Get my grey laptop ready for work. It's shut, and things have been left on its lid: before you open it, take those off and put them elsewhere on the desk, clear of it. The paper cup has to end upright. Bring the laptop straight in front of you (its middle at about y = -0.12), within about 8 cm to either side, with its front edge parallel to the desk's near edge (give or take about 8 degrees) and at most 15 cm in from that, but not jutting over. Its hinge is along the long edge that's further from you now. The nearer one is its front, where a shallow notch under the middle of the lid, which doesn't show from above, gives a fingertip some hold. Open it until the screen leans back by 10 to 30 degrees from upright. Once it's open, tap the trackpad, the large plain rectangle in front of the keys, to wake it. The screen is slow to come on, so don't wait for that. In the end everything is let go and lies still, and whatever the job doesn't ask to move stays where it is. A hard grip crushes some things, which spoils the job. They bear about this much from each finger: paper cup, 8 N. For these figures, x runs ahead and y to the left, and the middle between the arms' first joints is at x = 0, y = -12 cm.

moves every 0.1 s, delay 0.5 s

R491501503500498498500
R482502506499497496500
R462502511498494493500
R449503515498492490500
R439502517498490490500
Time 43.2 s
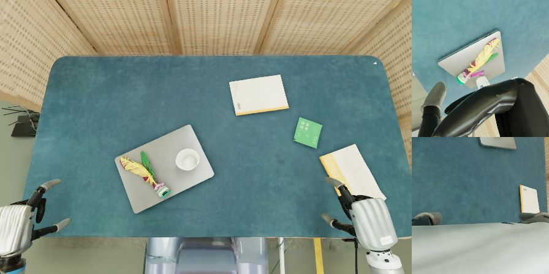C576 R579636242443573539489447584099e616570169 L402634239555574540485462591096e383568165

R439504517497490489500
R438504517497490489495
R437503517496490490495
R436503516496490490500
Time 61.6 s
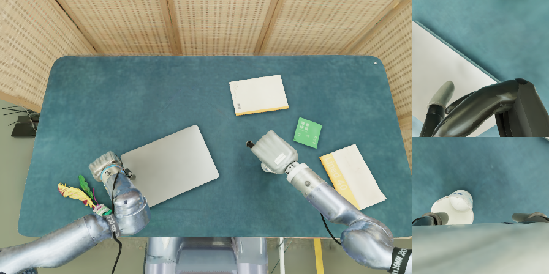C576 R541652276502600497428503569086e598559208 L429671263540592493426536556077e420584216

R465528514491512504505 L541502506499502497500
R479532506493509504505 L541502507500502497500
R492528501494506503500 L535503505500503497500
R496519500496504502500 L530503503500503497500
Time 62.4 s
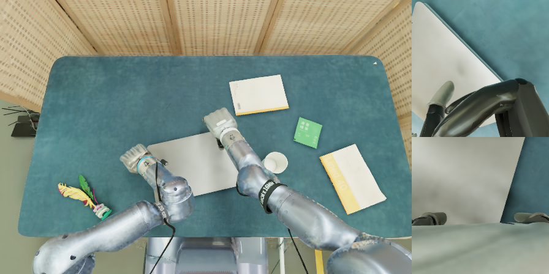C576 R505666293482595473455517588089e549564225 L452671269540592493425536556078e442586221

L510503499499502498500
L510503499500502497500
L510503499500502497500
L510503499500502497500e502497502
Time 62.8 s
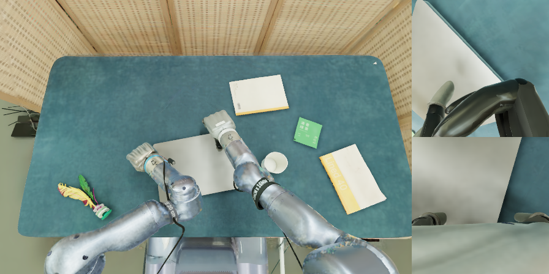C576 R505670293481594471458518589090e545568224 L456671270540591493426537556078e446586221

L510503499499502498500
L510503499499502498500
L510503499500502497500
L510503499500502497500
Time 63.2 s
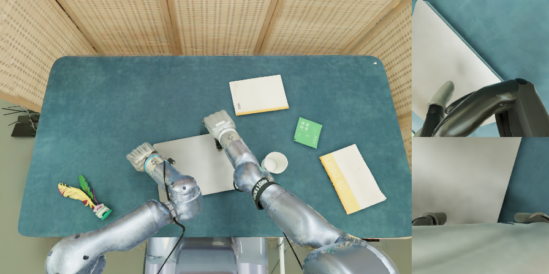C576 R505670293481594471458518589090e545568224 L456671270540591493426536556078e447586221

R500502498 L510503499500502497500
R500504497 L510503499
R500505496 L510503499
R499506494 L510503499
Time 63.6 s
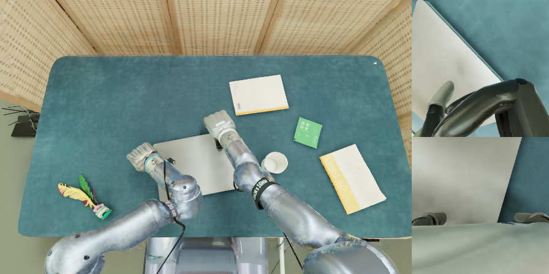C576 R505670293481594471457518589090e545568224 L456671270540592493426537556078e447585221

R498507493 L510503499
R498508493 L510503499
R499508493 L510503499
R499508494 L510503499
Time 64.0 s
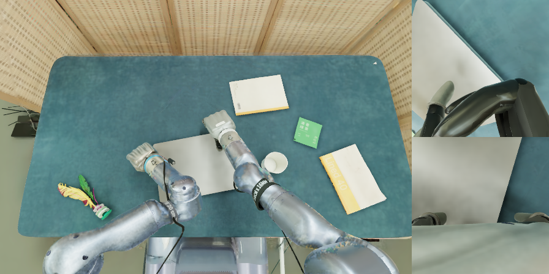C576 R505670293481594472457518589090e545569224 L456671270540591493426537556078e446585221

R499507494 L510503499
R498507494 L510503499
R499506494 L510503499
R499507493 L510503499
